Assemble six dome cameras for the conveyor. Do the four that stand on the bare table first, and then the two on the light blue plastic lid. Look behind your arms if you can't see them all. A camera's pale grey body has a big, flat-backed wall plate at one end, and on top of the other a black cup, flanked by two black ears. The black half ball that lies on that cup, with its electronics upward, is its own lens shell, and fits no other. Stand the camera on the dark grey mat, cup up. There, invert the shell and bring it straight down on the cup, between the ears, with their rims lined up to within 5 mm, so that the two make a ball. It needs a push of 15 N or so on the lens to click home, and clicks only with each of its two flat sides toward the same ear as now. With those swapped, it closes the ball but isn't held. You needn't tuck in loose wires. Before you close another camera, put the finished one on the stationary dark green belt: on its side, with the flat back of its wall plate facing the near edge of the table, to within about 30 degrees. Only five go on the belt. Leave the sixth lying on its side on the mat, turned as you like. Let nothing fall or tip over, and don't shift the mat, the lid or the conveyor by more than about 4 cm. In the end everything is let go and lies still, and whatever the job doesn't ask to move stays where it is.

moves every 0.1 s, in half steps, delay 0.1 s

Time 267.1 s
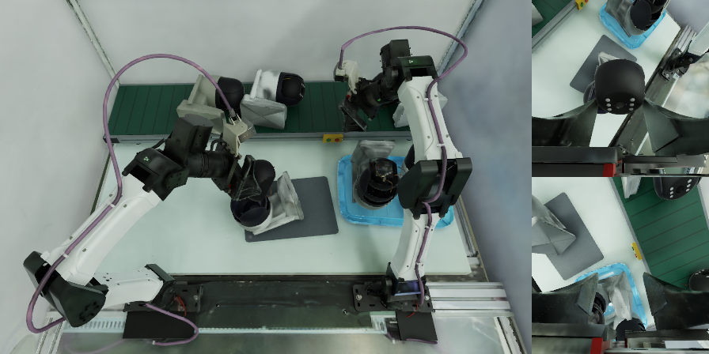C559 R559679402443577528539496592076 L493671349573561531555474421073

R587544468490476464500 L476542491501514546490
R589544466490476464500 L474540490501514546490
R578538469490478470500 L480532490501514540490
R581538468490480470500 L482532490501514540490
R572540467489482474500 L480530490499514537490
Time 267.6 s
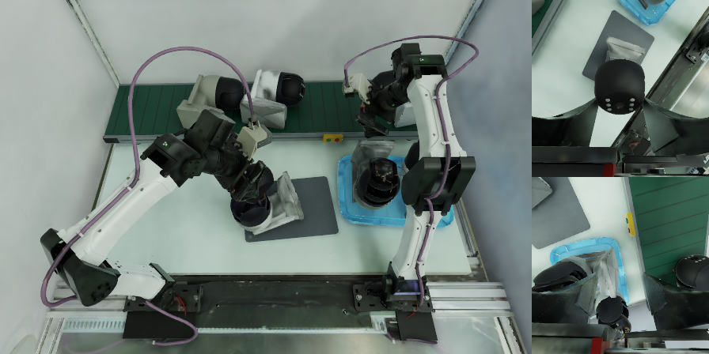C559 R573684401457587524524485596076 L491676351557577529555490417073

R567542466487482475500 L482526490500512535490
R560542461484484478500 L484524489499512531490
R547534462484490485500 L484520485499510525490
R532530462482494490500 L483524487499512531490
R520526462483498495500 L482524490500512535490
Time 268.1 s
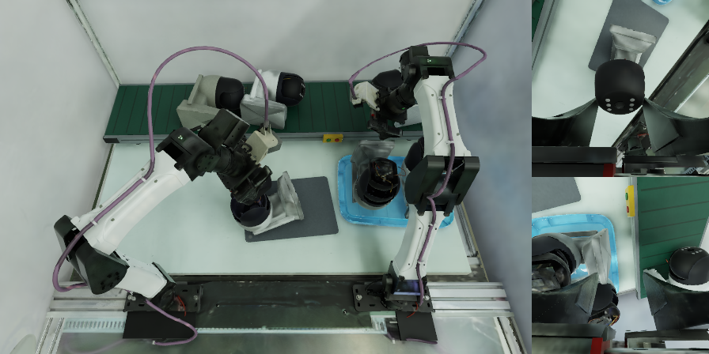C559 R582686402466591523512480597076 L489680352545584528553500415073

R513522462482500497500 L485526493499514539490
R511522462482502499500 L481530492499512539490
R511518464484504499500 L476530489499512539490
R510516467485504500500 L474526488499512539490
R507508475489504501500 L476520489498512535490
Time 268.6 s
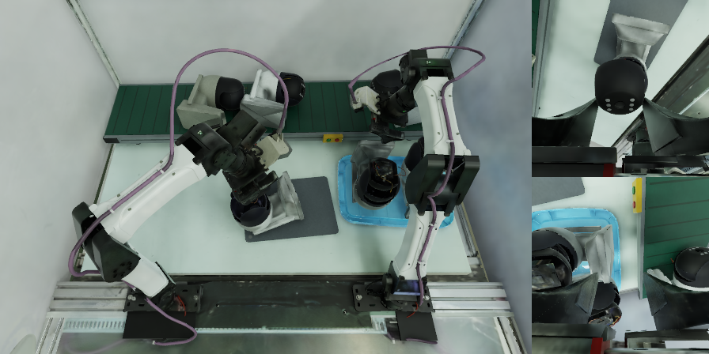C559 R583689399468593518510484598076 L489683353531591528548511413073

R504496487 L479514487498510529490
R500492494 L479512485496508520490
R499492498 L482506482495506515490
R498490501 L485504481495506511490
R499490504 L487504481495506511490
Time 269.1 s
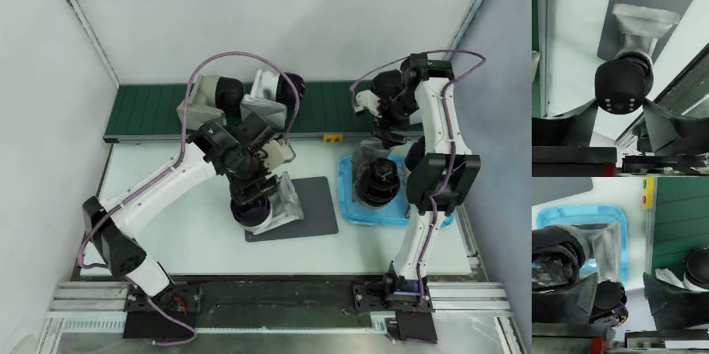C559 R584691397468594514511489599076 L488685354523593528545516412073

R499490504 L489506482495506509490
R499490504 L489506482495504509490
R499492504 L493504489496504505490
R499492504 L493504494
R499492504 L497502497
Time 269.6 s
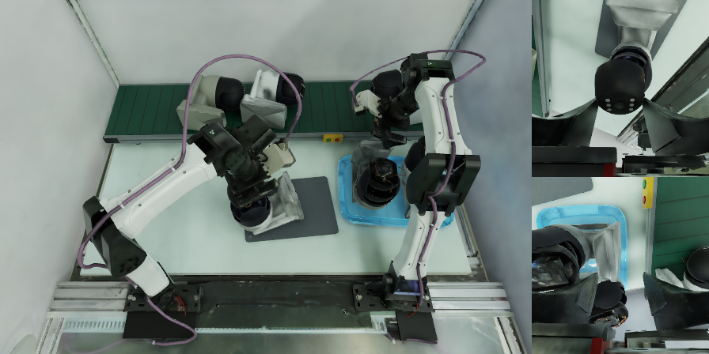C559 R584690396468594514511489599076 L486685352520594526542516411073

R499494504
R499496504
hold
hold
hold
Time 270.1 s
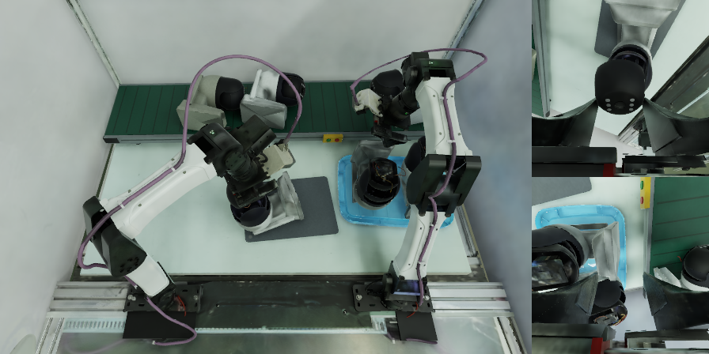C559 R584689397468593515511487599076 L486685352520595526541516410073

hold
L500512500
L500520500
L500528500500502500490
L502524501
L505514504506504495490
L505504504506502493490
L505496504506502493490
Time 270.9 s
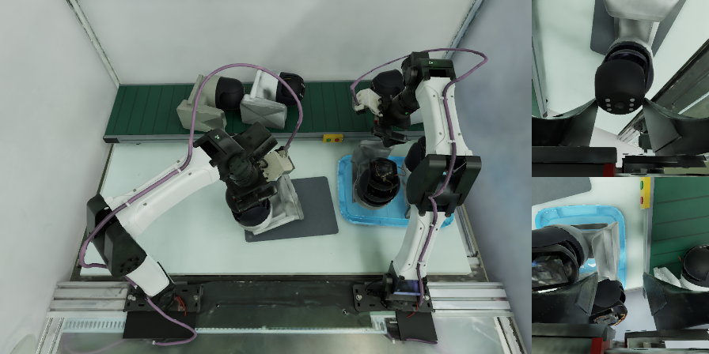C559 R584689397468593516511487599076 L485691351517596524540516410073

L508494502504502493490
L508494502504502495490
L509494497502502494490
L511494491502502494490
L513494485500502494490
L514494481500502494490
L511494484500500494490
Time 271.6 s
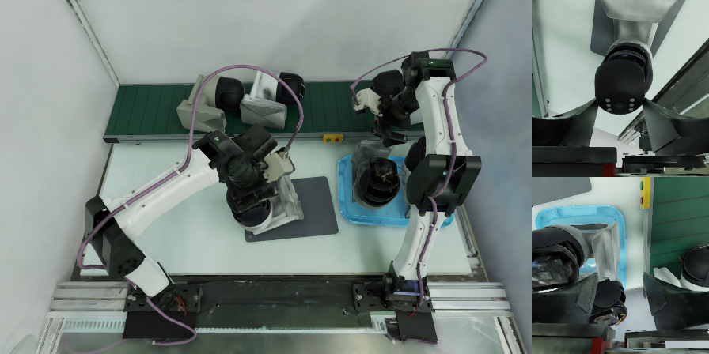C559 R584689397468593516511487599076 L486691350518595525539516409073

L507494490500498494490
L504494493500498494490
L504494493500496494490
L504494493500496494490
L504494493500496494490
L504494495499498496490
L504496495
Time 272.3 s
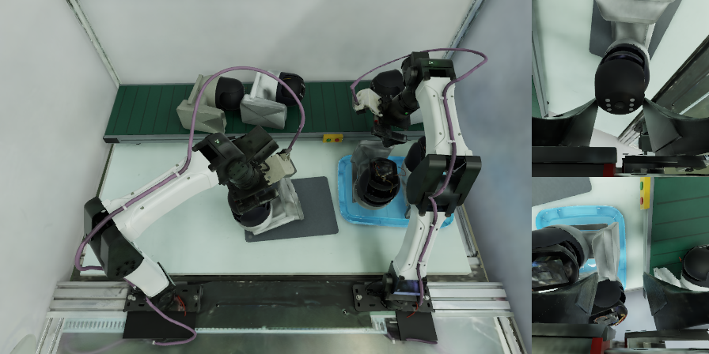C559 R584689397468593516511487599076 L486690349519595525539516409073

L503500497
L503500497
L503500497
hold
hold
